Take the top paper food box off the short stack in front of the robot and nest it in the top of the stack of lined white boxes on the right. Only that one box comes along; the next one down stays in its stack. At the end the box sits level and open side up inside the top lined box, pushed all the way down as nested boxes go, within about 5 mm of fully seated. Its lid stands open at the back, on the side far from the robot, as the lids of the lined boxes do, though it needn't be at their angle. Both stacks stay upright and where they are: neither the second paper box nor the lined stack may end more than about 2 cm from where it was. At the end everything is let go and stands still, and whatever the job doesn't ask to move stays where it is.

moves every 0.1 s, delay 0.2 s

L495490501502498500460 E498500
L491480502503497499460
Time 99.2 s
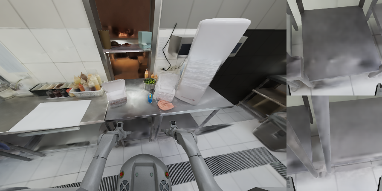C541 R563709349502585552600498500119e552605229 L453712344504587550600496499119e438605226 E500542

L485466501505495498460
L481455500507493498460
L481452499508492497460
L480452499508492497480
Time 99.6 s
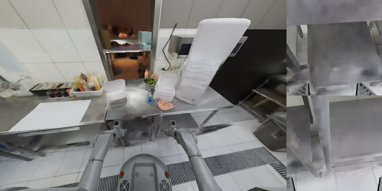C541 R563709349502585552600498500119e552605229 L446698347501582557600494506043e438604220 E500542

L479452500507493498500
L480452500507493498500
L479452504508492498500
L479453507508492497500
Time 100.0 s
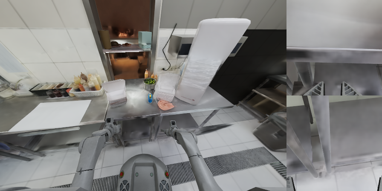C541 R563708349502585552600498500119e552605229 L438680348498576565599491514022e441602212 E500542

L479454513508492497500
L480455517508492498500
L480455524508492498500e501504512
L479456528508493497500e498506517
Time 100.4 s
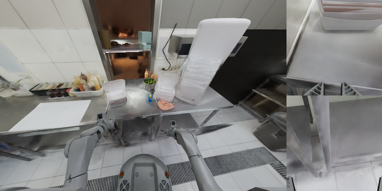C541 R563708349502585552600498500119e552605229 L428659353491567574596485525022e445602210 E500542

L477456531509493498500
L480456533509492498500
L485465527507494498500
L489473521506496498500e495504516
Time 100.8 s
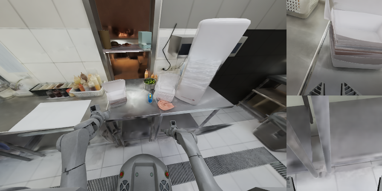C541 R563708349502585552600498500119e552605229 L419642364484558580592479533022e446604216 E500542

L495486511503498499500e492501506
L496495503
hold
hold
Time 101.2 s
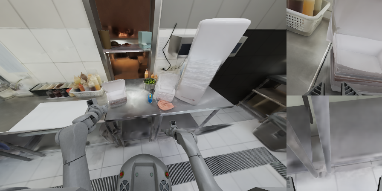C541 R563708349502585552600498500119e552605229 L416635369483554582590476535022e446605221 E500542

hold
B504499500
B509497500
B513496500
B517494500
B519493500
B515494500
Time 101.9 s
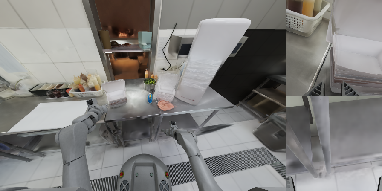C541 R564708350502585552600498500119e552605230 L416635370483554582590476535022e446605222 E500542

B511495500
B506497500
hold
hold
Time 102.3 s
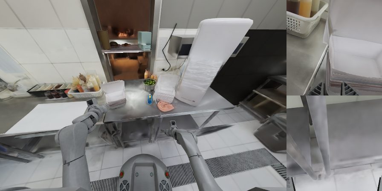C541 R566705350502585552600498499119e554602230 L419632371483554582591476535022e448602222 E500542

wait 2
L497501506
L495501512501499499500
L497500512
L497500512502500499500e488500505
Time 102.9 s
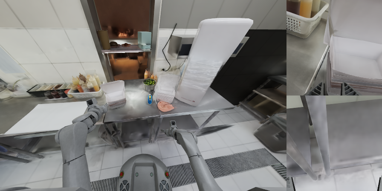C541 R566705350502585552600498499119e554602230 L418632372482554582590476535022e447602223 E500542

L496501514e485500505
L492502514501500500500
L494500515502500500500
L496499514
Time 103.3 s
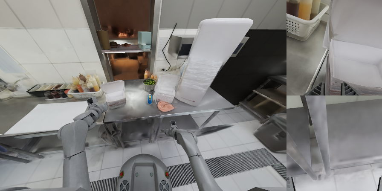C541 R566705350502585552600498499119e554602230 L416633376483553583590474535022e444602226 E500542

L496500514502500499500
L495500515
L495501515502500499500
L495500516e490500510
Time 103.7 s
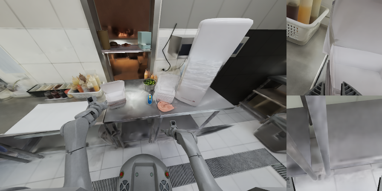C541 R566705350502585552600498499119e554602230 L413633382483551584589472535022e442603230 E500542

L495500515502500499500e490499509
L494500514
L495501514
L497501515502500499500
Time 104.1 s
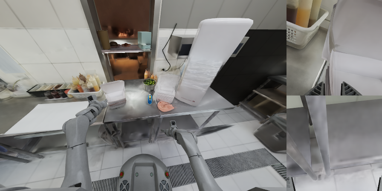C541 R566705350502585552600498499119e554602230 L411634387483550585589471535022e439603233 E500542

L497501514
L496501512
L496500510501500500500
L497501509
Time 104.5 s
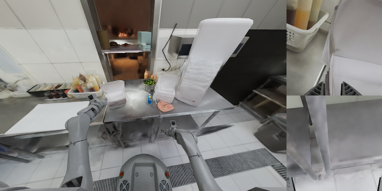C541 R566705350502585552600498499119e554602230 L410635392483548586589469535022e438603237 E500542

L498503508
L498503508
L499503507
L500503506
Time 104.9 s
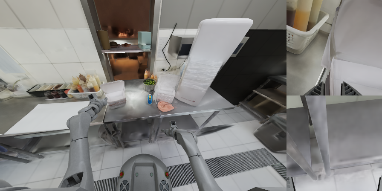C541 R566705350502585552600498499119e554602230 L408636395483548586588469535022e437602239 E500542

L501502505
L501502505
L501502505
L502502505
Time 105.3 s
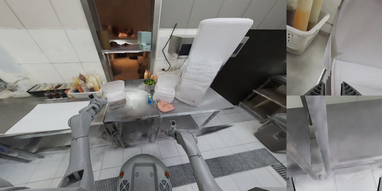C541 R566705350502585552600498499119e554602230 L408637397483548586588469535022e437602241 E500542

L502502504
L502502504
L502502504
L502502504
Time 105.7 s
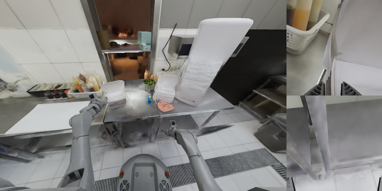C541 R566705350502585552600498499119e554602230 L407638398483548586588469535022e436602241 E500542

L501502504
L501501503
L502501503
L502502504
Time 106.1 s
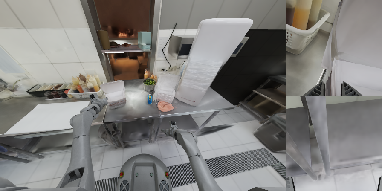C541 R566705350502585552600498499119e554602230 L407639398483548586588469535022e436602242 E500542

L502502504
L502501503
L502501503
L502502504
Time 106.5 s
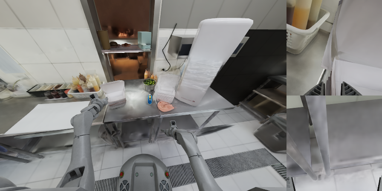C541 R566705350502585552600498499119e554602230 L407639399483548586588469535022e436602243 E500542

L502502504
L502501503
L502500502
L502500502
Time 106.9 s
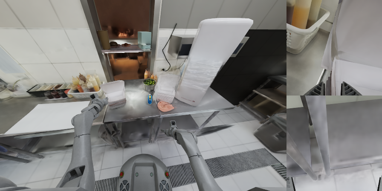C541 R566705350502585552600498499119e554602230 L407640400483548586588468535022e436602243 E500542

L502500502
hold
hold
hold
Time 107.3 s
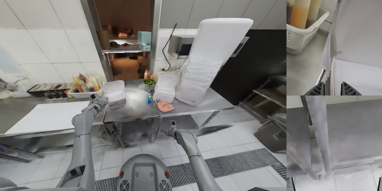C541 R566705350502585552600498499119e554602230 L408640400483548586589469534022e436602243 E500542

L500500500500500500478
L500500500500500500478
hold
hold
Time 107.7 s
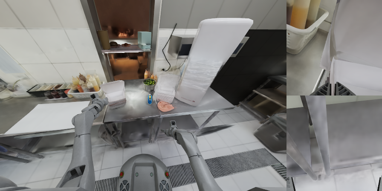C541 R566705350502585552600498499119e554602230 L408640400483548586589469534001e436602244 E500542

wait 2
L500497500
L501494499
L501490498
L501488497
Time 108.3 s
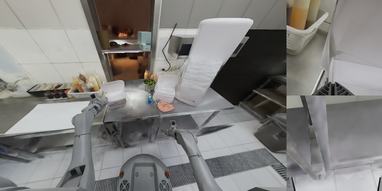C541 R566705350502585552600498499119e554602230 L408638400483547587589469534001e436602244 E500542

L500492498
L500498499
hold
hold
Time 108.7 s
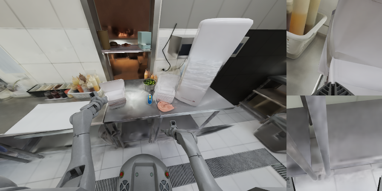C541 R566705350502585552600498499119e554602230 L408635400483547586589469534001e436602244 E500542

L501495499
L501490498
L501484497
L501482496
L503478496
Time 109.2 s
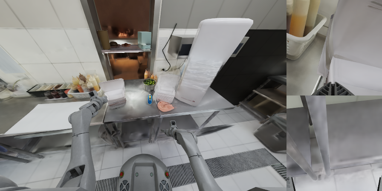C541 R566705350502585552600498499119e554602230 L408632399483548586589469534001e437602244 E500542

L504476496
L514474493
L523473489
L537472485500503499500
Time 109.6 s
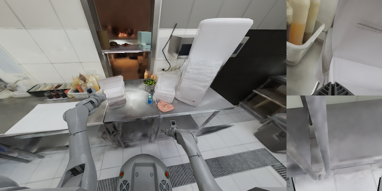C541 R566705350502585552600498499119e554602230 L410622397482548586589470535001e439603245 E500542

L544473481500505499500
L546474480500506499500e509501493
L545474480499506499500e507501496
L535479482499505500500
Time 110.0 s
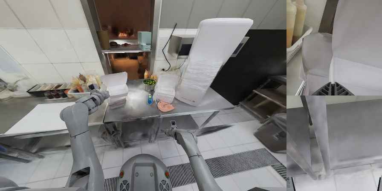C541 R566705350502585552600498499119e554602230 L424611392487547587590468530001e444603245 E500542

L530482486500505500500
L517491492
L506498497
L502502499
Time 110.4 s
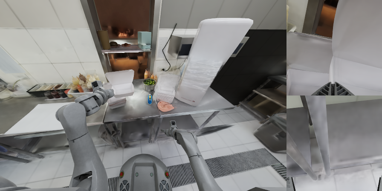C541 R566705350502585552600498499119e554602230 L437602386493547588592468524001e447603244 E500542

L502501499
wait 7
L503501503e501500503
L513503511500502498500e502499508
L524505523500504496500e502499516
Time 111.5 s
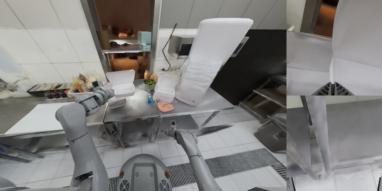C541 R566705350502585552600498499119e554602230 L439602385494547588592468523001e448603246 E500542

L538503535501506495500e503497524
L551502542502508495500e503496529
L561502546502509495500e504494533
L569502548501510495500e505491538
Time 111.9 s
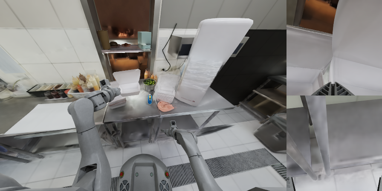C541 R566705350502585552600498499119e554602230 L455606397505548588591462515001e450602253 E500542

L575501547501511497500e505488541
L578500544502511498500e506486541
L578501539502511500500e506484540
L574504534502511502500e506482539
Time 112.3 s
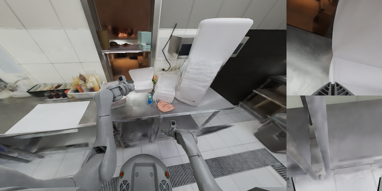C541 R566705350502585552600498499119e554602230 L484608412521547586591458501001e452599265 E500542

L569505529502511503500e506481537
L560506524502510505500e506480534
L551506520502508506500e505480531
L541505516502507505500e505482526
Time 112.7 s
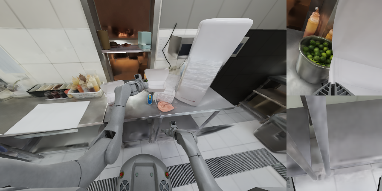C541 R566705350502585552600498499119e554602230 L518612424535547581591461484001e455591281 E500542

L530505513503506505500e504485520
L520503510503504504500e503489515
L510501508502502502500e501492509
L501498506e500496505
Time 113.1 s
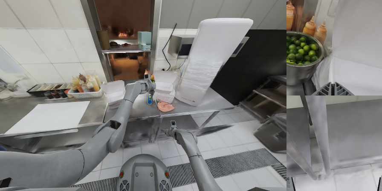C541 R566705350502585552600498499119e554602230 L534616427539548579591467474001e456586289 E500542

L498497504
L498497503
L498497503
L498497503
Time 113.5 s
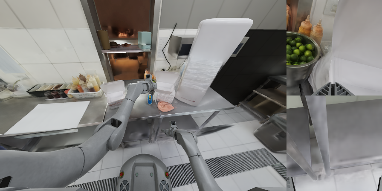C541 R566705350502585552600498499119e554602230 L534616428539548579591468474001e456585290 E500542

L498498503
L499499502
hold
hold
hold
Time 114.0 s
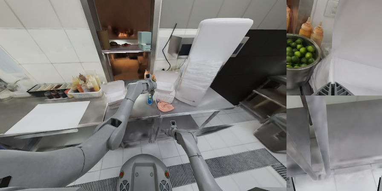C541 R566705350502585552600498499119e554602230 L534615429539547579591469474001e457584291 E500542

L505502503
L510503506
L510501506
L510500506
L512501507e500488513
L511501505e498489512
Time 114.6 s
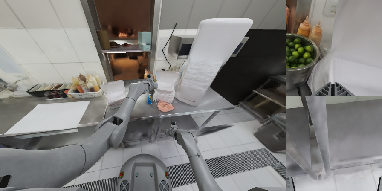C541 R566705350502585552600498499119e554602230 L537617431539547579591469474001e458582293 E500542

L505501509
L509502508
L511501505
L510502505
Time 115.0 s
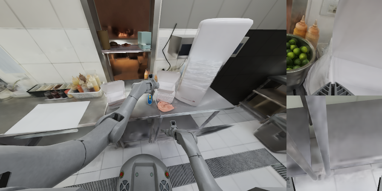C541 R566705350502585552600498499119e554602230 L540618433539547579591469474001e458579296 E500542

L511505506e502487512
L509504505e500488511
L499506505499499500500
L499510502
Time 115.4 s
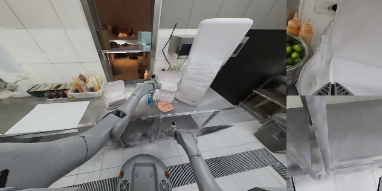C541 R566705350502585552600498499119e554602230 L546620435540547579591469473001e460575299 E500542

L501511500
L502510499
L502509499
L502510499
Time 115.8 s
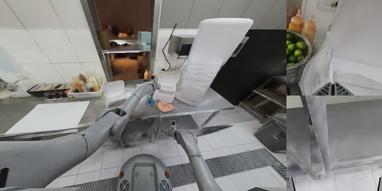C541 R566705350502585552600498499119e554602230 L545624436539548579591468474001e460574301 E500542

L501509499e496497504
L501508499e495496504
L495506503
L498506501
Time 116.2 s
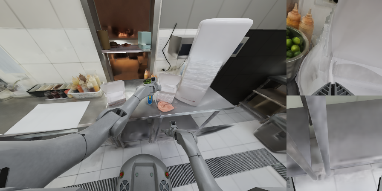C541 R566705350502585552600498499119e554602230 L546627435539548578591468473001e460573301 E500542

L500506500
L501506499
L502505499
L502503499
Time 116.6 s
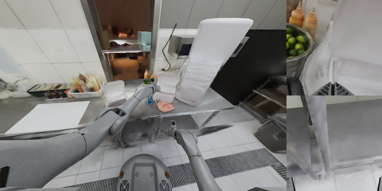C541 R566705350502585552600498499119e554602230 L545629436539548579591469474001e459572302 E500542

L501503500
L501503500500500499500e497496504
L501503500e497496504
L495503502
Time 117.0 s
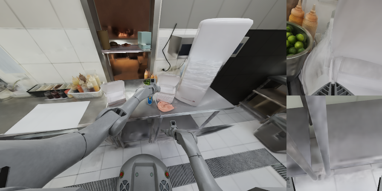C541 R566705350502585552600498499119e554602230 L546630435539548579591468474001e459572302 E500542

L498503501
L500504500
L500504499
L500504499
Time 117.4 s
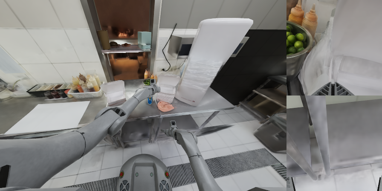C541 R566705350502585552600498499119e554602230 L545632436539547579591468474001e459571303 E500542

L500504499
L500504499
L500504499
L500505499
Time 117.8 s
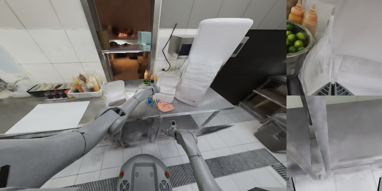C541 R566705350502585552600498499119e554602230 L545632436539547579591468474001e459571303 E500542

L500505499e499496504
L500505499e499495504
L496503502
L498502501
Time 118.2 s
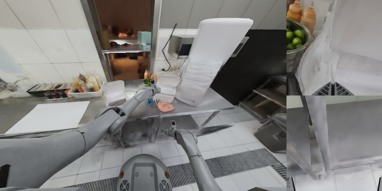C541 R566705350502585552600498499119e554602230 L546633435540547579591468473001e459570304 E500542

hold
hold
L500502499
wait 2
L500501500499500500522
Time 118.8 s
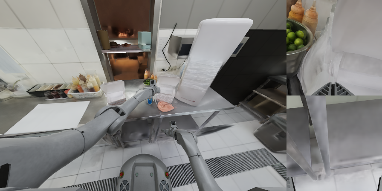C541 R566705350502585552600498499119e554602230 L545634436539547579591468474001e459570304 E500542

L500501500499500500522
L500501500500500500516
hold
hold
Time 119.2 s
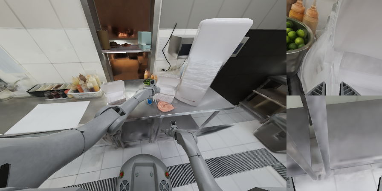C541 R566705350502585552600498499119e554602230 L545634436539548579591468474021e459570304 E500542

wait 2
L498495498
L496490497
L491486491
L488483486498501501500
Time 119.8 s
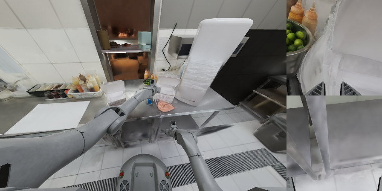C541 R566705350502585552600498499119e554602230 L545631435539547579591468474021e456572303 E500542

L485480475496504503500
L482477468495506504500
L480477465495506505500
L480477464495506505500
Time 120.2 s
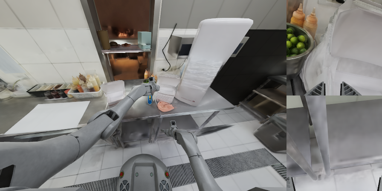C541 R566705350502585552600498499119e554602230 L541623428541550576591468472021e449576300 E500542

L485482471496506504500
L488487478497505504500
L493494488499502502500
L498498496
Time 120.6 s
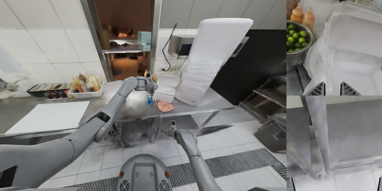C541 R566705350502585552600498499119e554602230 L534614416544557569590471467021e441578297 E500542

L499502499
hold
hold
hold
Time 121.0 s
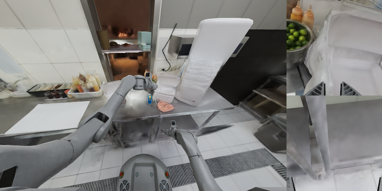C541 R566705350502585552600498499119e554602230 L533613414544558569590472466021e440579296 E500542

hold
hold
hold
hold
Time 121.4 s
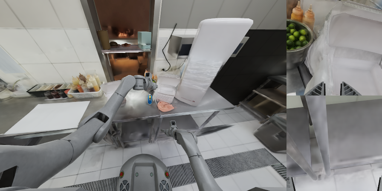C541 R566705350502585552600498499119e554602230 L533613414544558569590472466021e440579296 E500542

hold
hold
hold
hold
